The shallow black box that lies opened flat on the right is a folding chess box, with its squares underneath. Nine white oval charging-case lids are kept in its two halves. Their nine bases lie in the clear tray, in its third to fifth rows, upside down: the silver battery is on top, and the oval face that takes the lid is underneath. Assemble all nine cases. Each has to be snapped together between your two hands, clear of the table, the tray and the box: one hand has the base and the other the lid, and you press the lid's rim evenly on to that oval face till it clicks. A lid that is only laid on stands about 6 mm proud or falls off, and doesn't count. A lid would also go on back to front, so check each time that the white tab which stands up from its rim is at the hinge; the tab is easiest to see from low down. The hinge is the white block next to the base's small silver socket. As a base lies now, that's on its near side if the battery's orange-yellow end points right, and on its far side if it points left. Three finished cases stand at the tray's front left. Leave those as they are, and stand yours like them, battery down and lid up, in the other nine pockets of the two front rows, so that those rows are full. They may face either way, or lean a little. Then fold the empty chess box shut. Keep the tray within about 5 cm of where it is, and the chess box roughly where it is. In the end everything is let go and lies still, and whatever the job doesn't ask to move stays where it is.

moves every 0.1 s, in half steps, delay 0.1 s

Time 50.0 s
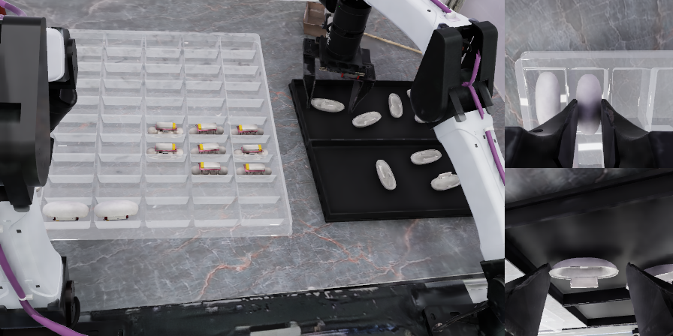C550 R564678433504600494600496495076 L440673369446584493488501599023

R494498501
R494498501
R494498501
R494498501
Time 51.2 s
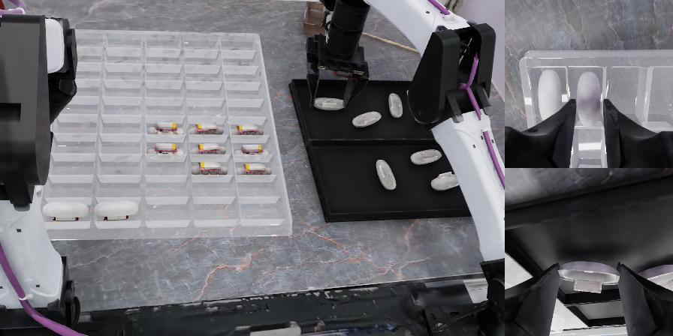C550 R563677434503600495600496495058 L440669370446584491488503599028

R508450483505496505491 L540440515522518484505
R503438476512488513490 L560446525531526478505
R492416480524482524490 L577452533537532471500
R473412494539474537490 L585462535537536469500
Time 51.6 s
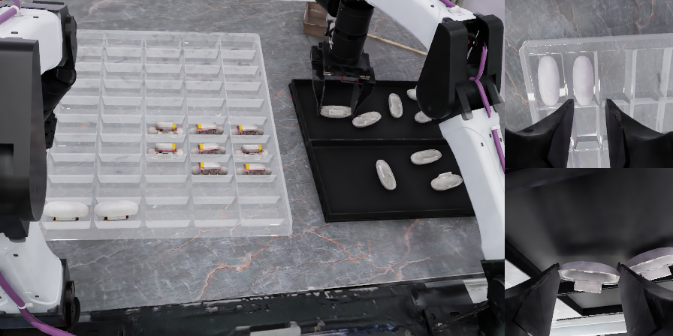C550 R565677428506599488600493496058 L442663371449586500492495600032

R455420500546468545490 L587470535538538467500
R444440502547462547490 L588472539540540468507
R438454501545460549490 L589468544542540466507
R438460501545458549490 L590464548544540467506
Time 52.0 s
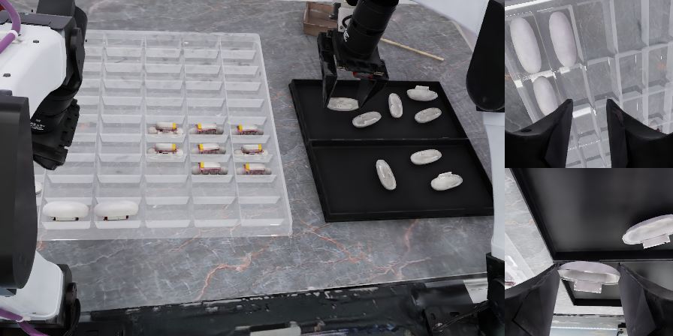C550 R565667423495600501600505506058 L452659374462590520505480598034

R438454501545458549490 L591462551544540467500
R438446501546458551490 L593460551546542467500
R436440501548458551490 L593458551548542467500
R437440499548458551490 L593454551550542466508
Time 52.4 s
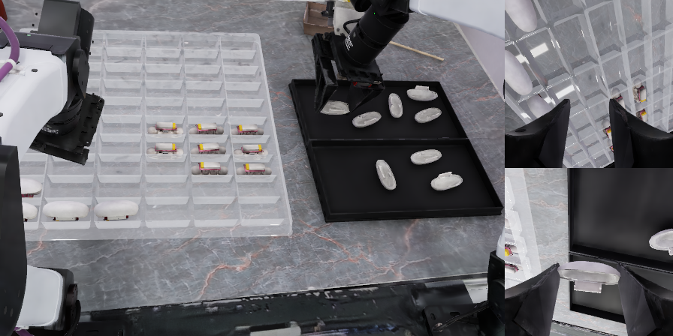C550 R560665419477597512595519524058 L463657378480589540515463592040

R437440497548456551490 L595448551550542466508
R436440494548456551490 L595444553552542466506
R436440492548456551490 L597440554552544466500
R437436490548456551490 L597438552555544465500
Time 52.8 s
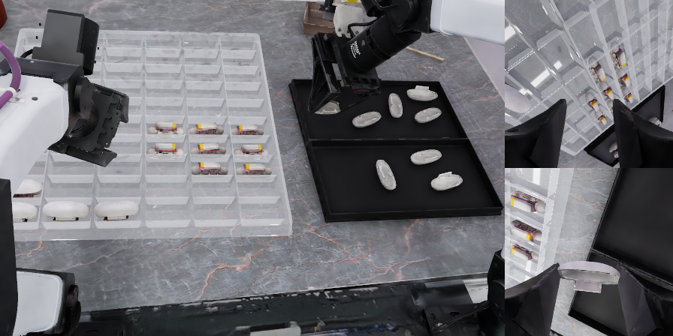C550 R554661415456587521584532544058 L475656382502582558522443580047

R437434488550454552490 L597434552557544465500
R437430486550454552490 L598428550559544466500
R438430484550454552490 L600424550561544466500
R438428483550454552490 L600420550561542464500
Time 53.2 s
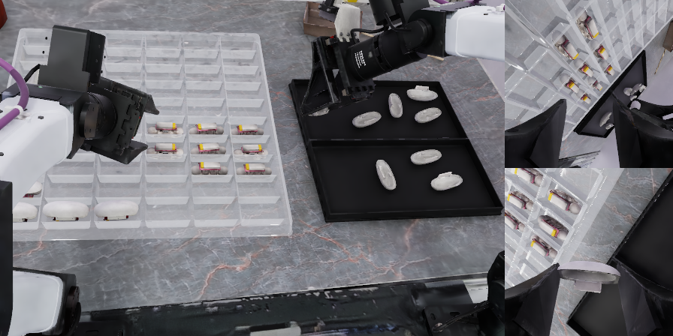C550 R548658411438575524569537562058 L486654387523569569524428565047

R439426479550454554490 L598424548559542464500
R442424475550454554490 L597420544559542464500
R442422473552452554490 L597414542559542462500
R443420471554452553490 L598408540562542460500
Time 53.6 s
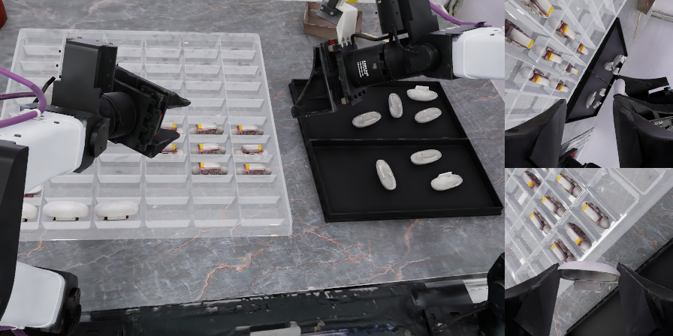C550 R543655408424561523554539575058 L496652392540554574522416550047

R445420470554452553490 L599404536564542461500
R448418466554452553490 L596404529564542461500
R450418465552454552490 L592402520564542461500
R463426472546462543490 L570406509556534467500
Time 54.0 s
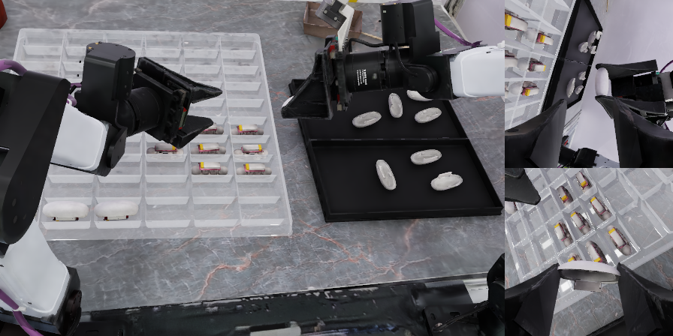C550 R537652404411543516533535588058 L507650398558535574515407532047

R464428468546462543490 L558408498551530472500
R468436467544462540490 L547410492548524476500
R474446468537466535490 L541422489541522480500
R477456466534468532490 L531438488532518484500
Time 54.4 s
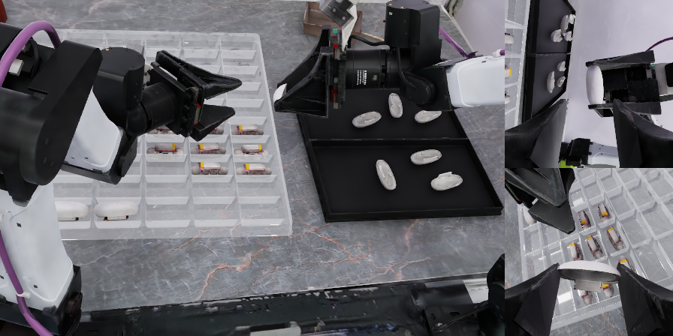C550 R531644401403524508514524596058 L516645400569515571505401515047

R482466470531472529490 L523444489527514489500
R484472468527474526490 L517446489523512491500
R486474468526476524490 L517454489520510494500
R490474471522478521490 L517460489518510494500
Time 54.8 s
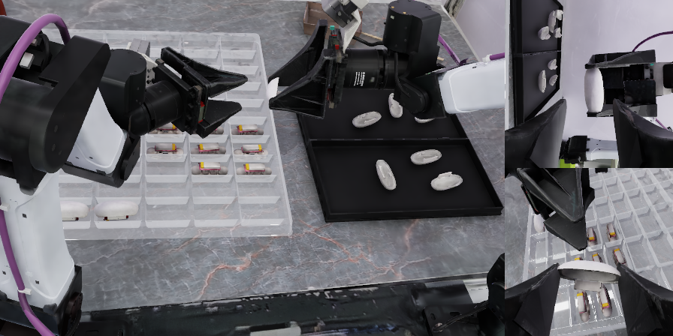C550 R528641400401514500502515599058 L517643400571509570503401510047

R492476470522478521490 L515462489515510495500
R492480470520478521490 L514464491515510495500
R494484470519480518490 L507472495511506496500
R498486473515484516490 L504478499509504498500
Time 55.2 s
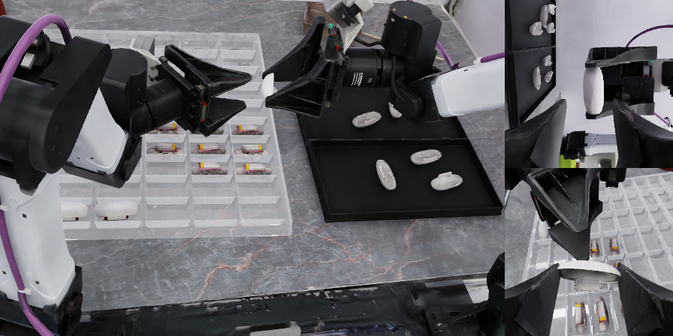C550 R526639398400508495496508600058 L518641399573505568501400507047

R501486476512488511490 L502484502
R505490478510490508490 L501488504
R504494480507492506490 L501492504
R506494481507492506490 L499494504
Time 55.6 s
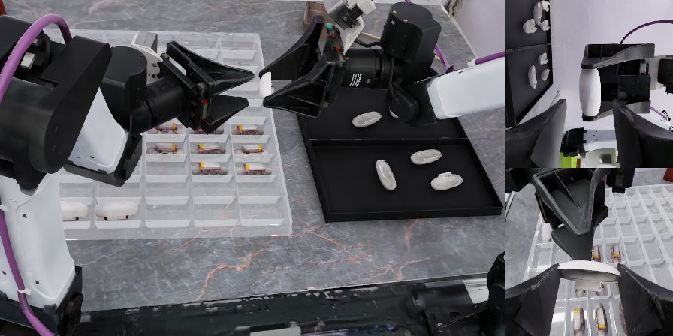C550 R525637397400504492492505600058 L519639399575502566500400503047

R506496483507492506490
R505494485507494506490
R504492491505496505490
R501492496
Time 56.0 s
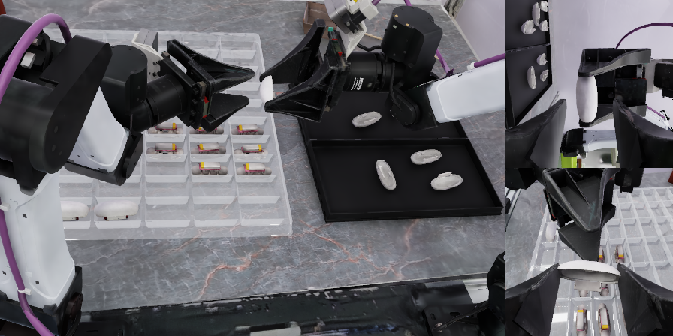C550 R525638395401503489489503599058 L519638399575502566500400503047

R500494498
hold
hold
hold
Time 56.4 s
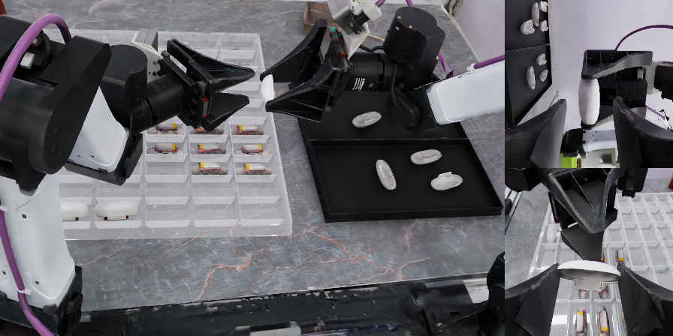C550 R526637395401501488488502599058 L519638399575502566500400502047

hold
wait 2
L505504505498504502500
L510504512498506502500
L517504514498510502500
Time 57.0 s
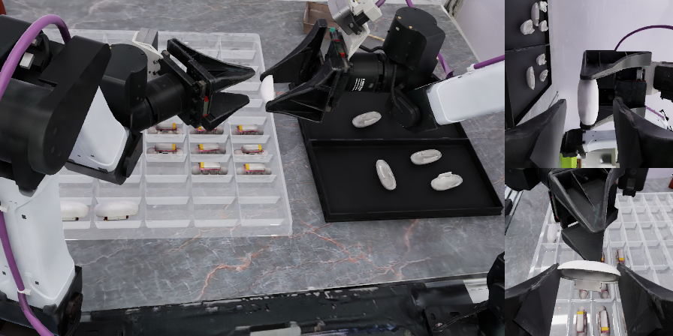C550 R526637395401501488488502599058 L519637399575502566500400502047

L521512509497512503500
L527526500493514505500
L530534492490516506500
L536534485490512506500
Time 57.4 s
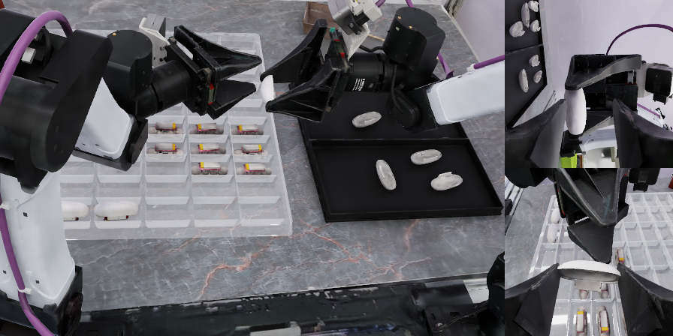C550 R526637395401501488488502599058 L522634401577500563500400500047

L536532485493508505500
L530532486495506505500
L523528489495504503500
L519526490495504503500
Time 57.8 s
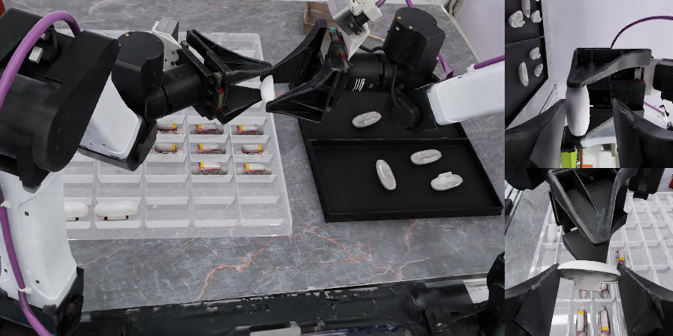C550 R526637395401501488488502599058 L525635400579502561501400502047

L510524494
L505524497
L505524497
L505522497
L502522498
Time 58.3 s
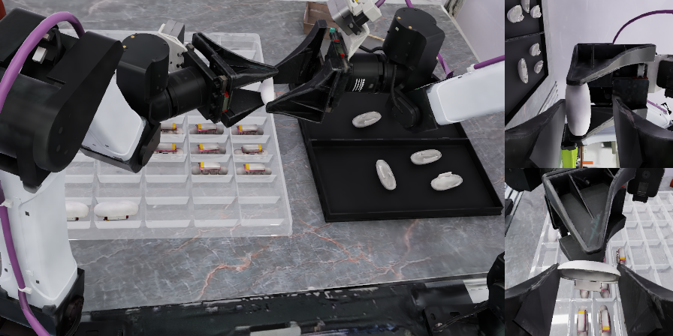C550 R526637395401502488488503599058 L527636399581502559501400502047

R500496502 L500516500498500502460
R500496502 L498510500500500502460
R500496502 L498504498502500500463
L498498498502500500478
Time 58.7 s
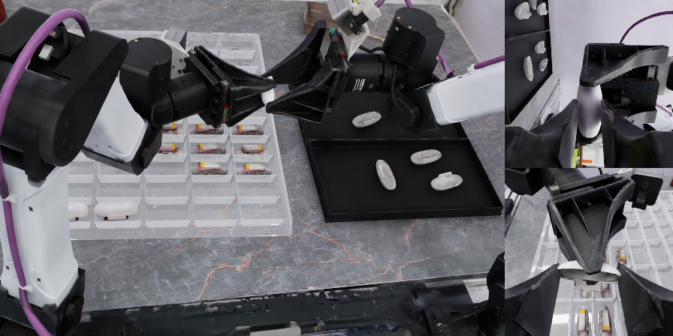C550 R526637394401502488488503599058 L528639399581505559502400505023

L498498498502500500478
L498498498502500500478
R500498502502500500514
R500498502502500500514
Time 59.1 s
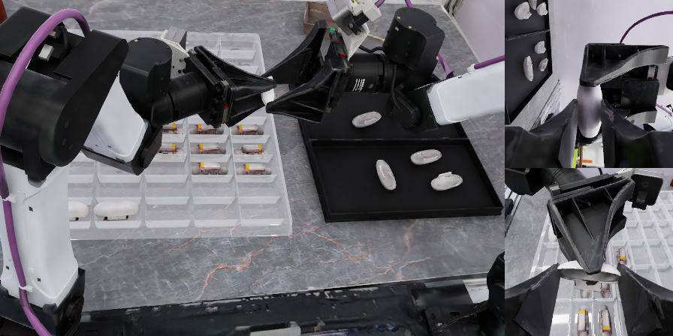C550 R526637394401502488488503599058 L528639399581505559502400504023

R500498502502500500512
hold
hold
hold
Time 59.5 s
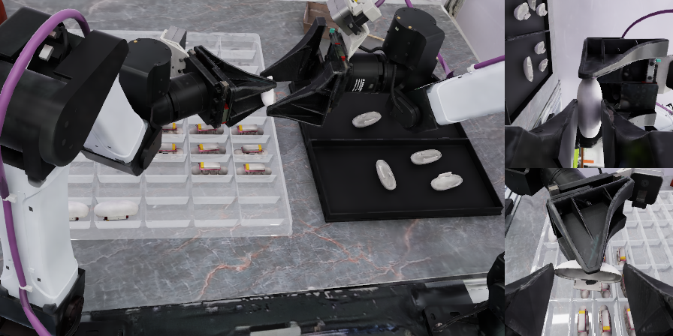C550 R526637394401502488488503599070 L528639399581504559502400503023

hold
R503498503 L487500503
R508498502 L474500505500498500490
R518498504 L447498517500488500490
R525498506 L425496527500478498490
R526500504 L431490526502480498490
R524508501501500494500 L428482529505474497490
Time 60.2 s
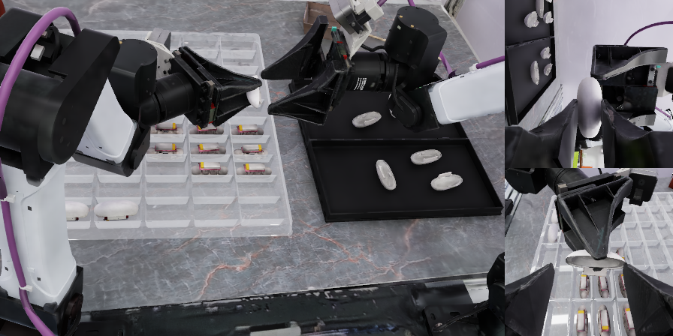C550 R526636395401501488488502599070 L523640400579505562503400505023

R519516498501500488500 L427478533505470497490
R515520495499500485500 L428480531505470497490
R509530496501500476489 L418478539505464497490
R504536499503500468489 L415478543505462497490
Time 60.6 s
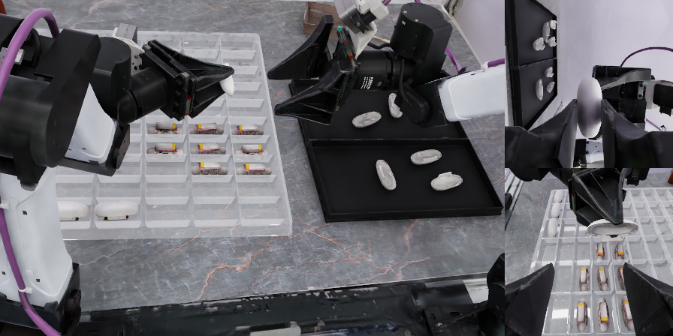C550 R529637394401505488488501599069 L511640405569505572502400505023

R502534502505500468491 L422480538503466497490
R496538499507502460486 L431482534503468497490
R493550492508500455487 L441484528503472497490
R492558490507502448478 L457486519503480497490
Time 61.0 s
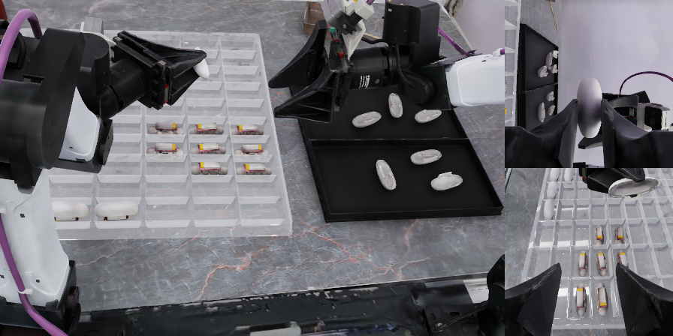C550 R529640395403520489489500599052 L501639410557504582502400504023

R495560493510502445487 L470486514503486497490
R499568494508502442476 L482484508503492497490
R503572495507502440484 L489484506503494497490
R503580497505504440488 L489484506503496497490
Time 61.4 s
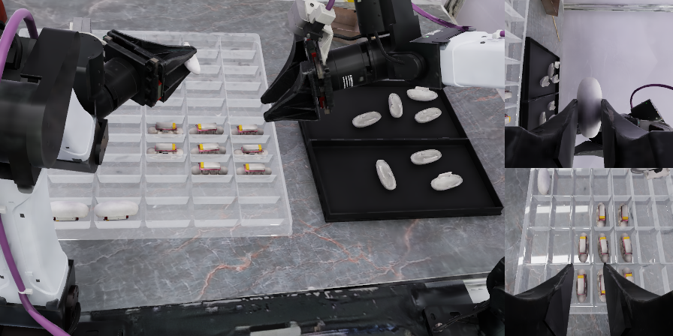C550 R526644393408539490488497599031 L497639411553504585502400504023

R505586495503504437500 L489484504503496497490
R505584495505504438500 L491486504503496497490
R504576499507504440500 L493488503
R508558502506504454500 L497492503
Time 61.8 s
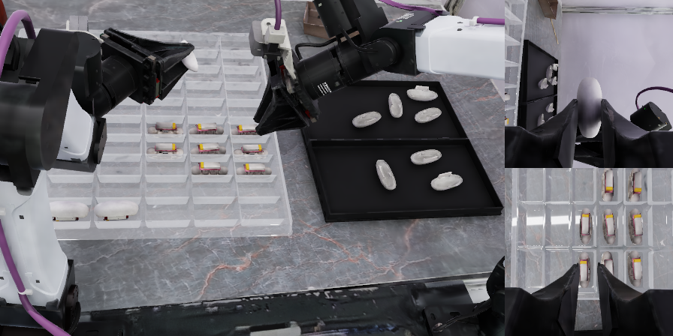C550 R525653391424565493487496599020 L496638411551503586501400503023

R509552504503504466500
R511548504502504474500
R505542507500502480500
R499540506501500484500
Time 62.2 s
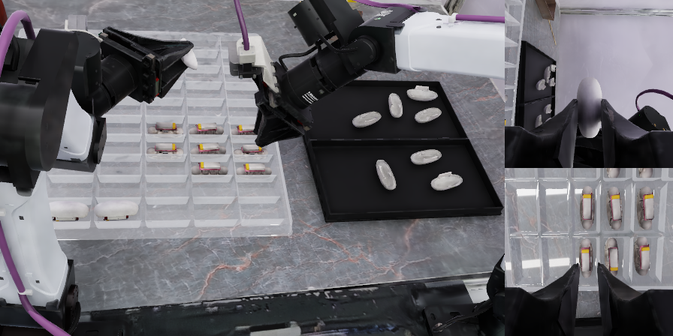C550 R526658391435576496488495599020 L496637412551503586500400503023

R495532505501500488500
R495528505500500492500
R495528505
R493530505
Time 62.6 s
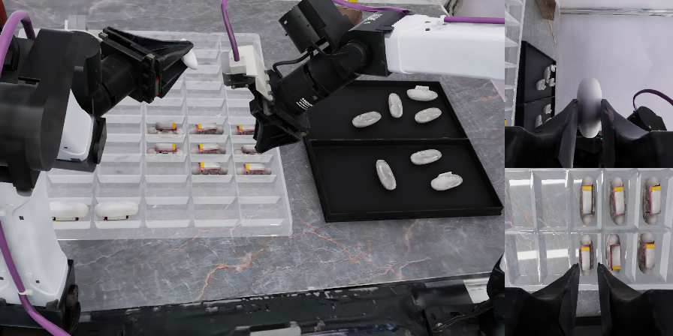C550 R526662391440580497488495599020 L496637412551503586500400503023

R493528505
R493526505
R493522505
R493522503
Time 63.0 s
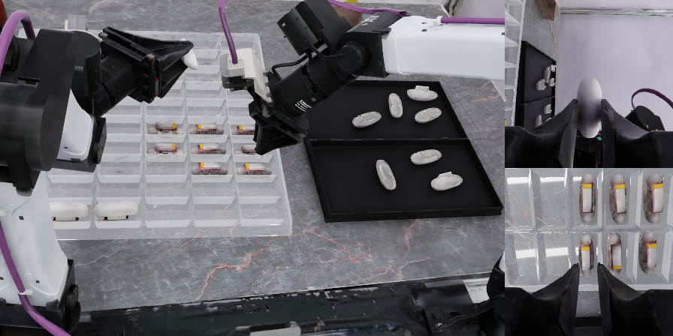C550 R527663391440580497488495599020 L496637412551503586500400503023

R493520505
R493520505
R493520503
R493512503
R496502501
R496498499
